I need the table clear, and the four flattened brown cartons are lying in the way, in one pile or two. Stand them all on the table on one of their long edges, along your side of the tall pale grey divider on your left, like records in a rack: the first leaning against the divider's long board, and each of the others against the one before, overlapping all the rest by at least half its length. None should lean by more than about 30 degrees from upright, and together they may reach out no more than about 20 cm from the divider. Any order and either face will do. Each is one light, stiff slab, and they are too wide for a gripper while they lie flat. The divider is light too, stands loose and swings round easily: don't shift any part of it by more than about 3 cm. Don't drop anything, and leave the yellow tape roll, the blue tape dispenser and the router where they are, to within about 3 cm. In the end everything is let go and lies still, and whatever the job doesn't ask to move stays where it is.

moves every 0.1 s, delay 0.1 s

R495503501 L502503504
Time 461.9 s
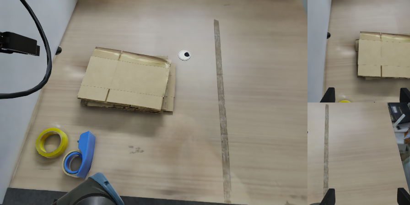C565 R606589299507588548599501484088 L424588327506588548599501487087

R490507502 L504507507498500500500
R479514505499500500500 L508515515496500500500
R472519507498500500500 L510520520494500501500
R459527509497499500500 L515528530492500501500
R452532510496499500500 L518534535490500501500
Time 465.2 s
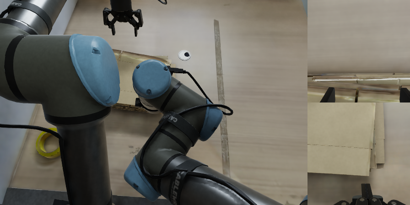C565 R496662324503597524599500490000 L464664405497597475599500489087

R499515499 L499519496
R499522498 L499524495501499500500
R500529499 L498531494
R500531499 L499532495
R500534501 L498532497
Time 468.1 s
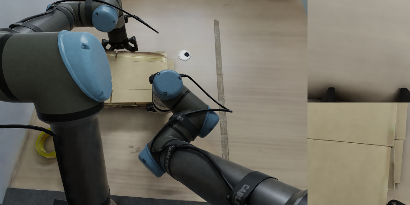C565 R503690335497598520599500513000 L456693396503598479599500513088

R522499540500471500500 L471498483500472500500
R518499542500471500500 L474498479500471500500
R517500543500471500500 L475498477500471500500
R514500542500471500500 L481498472500471500500
R514500540500471500500 L485498468500472500500
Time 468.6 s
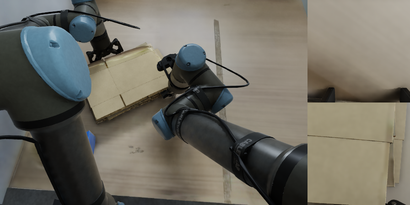C565 R512690351490598518586500551000 L444693389511598482586500552088

R516500532500473501500 L496498463500473500500
R519499526500475501500 L503498460500475500500
R524499514500480500500 L516498460500480500500
R528499506500484500500 L523498462500484500500
R533500495500490500500 L533499467500490500500
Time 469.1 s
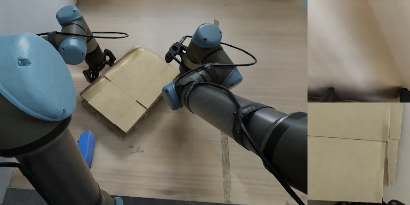C565 R521690365483598512556500583000 L443693371517598488556500583088

R537499489500493500500 L537499470500493500500
R539499482500497500500 L540498474
R540499479 L541498476
R541499477 L542499477
R541498477 L543499476
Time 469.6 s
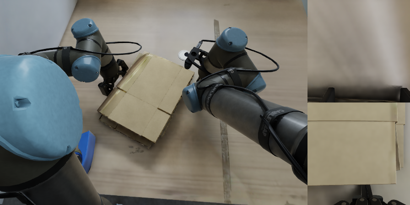C565 R536690359482598510550500587000 L458693359518598489549501587088

R541498478 L542499477
R500500500 L500500500
R500500500 L500500500
R504500497 L495499502
R498500499 L492498506
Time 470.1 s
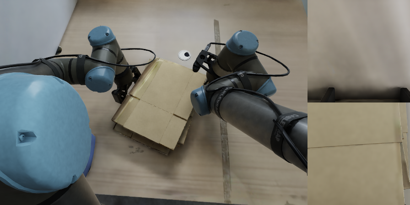C565 R543690355483598510550500586000 L470693352518598489549501587088

R498500501
R497500502
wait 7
R503496498
R506492496 L500499500
R513483489499500499529 L504498498
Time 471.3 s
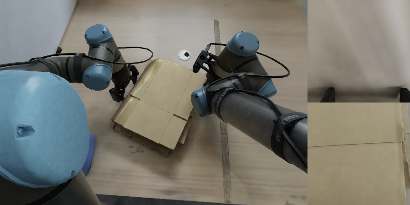C565 R543690355482598510550500587000 L469693353518598489549500587088

R517476483499500499529 L508498496
R519470474499500498540 L515498492
R518469469499500497540 L520499489
R517468466498500496540 L524500487
R517468465498499496540 L525501486
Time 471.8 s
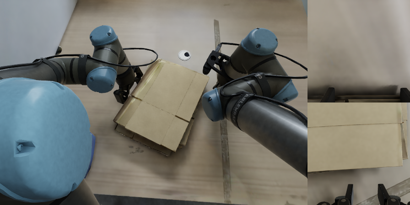C565 R550680347484598509550500587039 L473692351518598489549500587088

R513472466498499496537 L523500486
R509475468498499496525 L521499488
R501483473498500497512 L511495493
R496488476498500497500 L503490499501500501500
R491495473498499498500 L494475504502499504500
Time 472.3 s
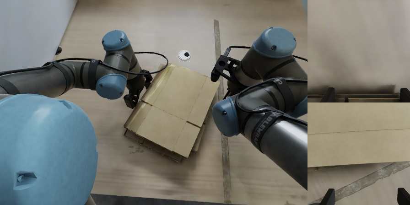C565 R555668331491599505549500587088 L483691345518598489549500587088

R489496468498498497500 L491463509504498507500
R489498466499498498500 L496451510505498508500
R488498467499498497500 L501447510505498509500
R492499477 L505456508504498507500
R494498486 L504468506503498505500
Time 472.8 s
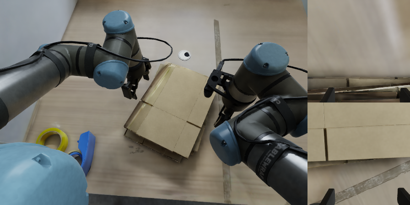C565 R550667317495600502547500588088 L481673349508600496547500588088

R498499495 L503486503
R499499497 L501494502
L500500500
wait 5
R496503502500498500500 L496504502
R492506505 L492508503
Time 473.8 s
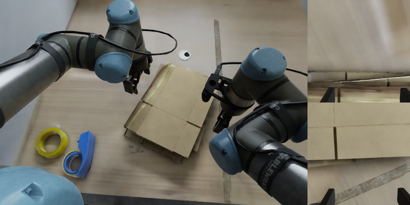C565 R549667315496600502547500588088 L482667350505600498546500589088

R489516507 L489518504
R489523508500499500500 L489526504
R493529505 L493530502
R496528502 L497529501
R496520502 L503521498
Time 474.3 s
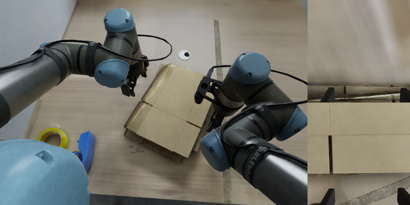C565 R545675317496600502545500589088 L479676351505600498546500589088

R493513503 L506514497
R490505505 L510506494
R488502507 L512503494
R489499506 L510500494
R492499504 L507499496
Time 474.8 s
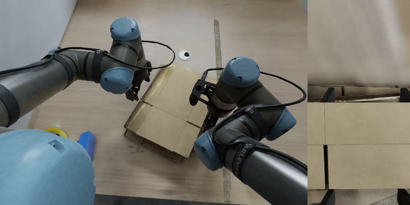C565 R542679319496600502545500589088 L481680350505600498546500589088

R496494502 L503494498
R498490502 L502490499
R498488502 L502488500
R498489502 L502490500
R498493502 L502494500
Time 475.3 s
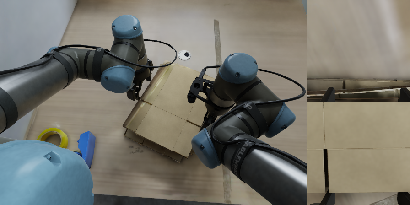C565 R541677319496600501545501589088 L483677349504600498545500589088

R498495502 L502497500
R498498502
R498498502
R498498502
R498498502
R498499502
R498499502
R495497503 L499497500499500500500
R493495504 L497495500
R480495510502498502500 L483492504500498501500
